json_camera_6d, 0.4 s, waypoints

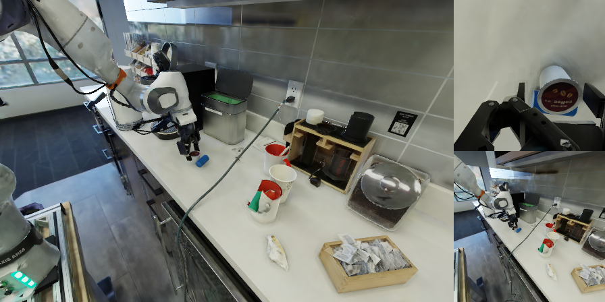R -146 17 855, 15 86 49, 32 -51 80, 70. Camera 521, 1 -84 -54
{"arm": {"position": [-0.146, 0.017, 0.855], "rotation": [-0.935, -0.042, 0.352, 0.323, -0.510, 0.797], "gripper": 0.070}}

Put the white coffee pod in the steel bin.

{"arm": {"position": [-0.141, 0.020, 0.861], "rotation": [-0.934, -0.035, 0.355, 0.322, -0.510, 0.798], "gripper": 0.030}}
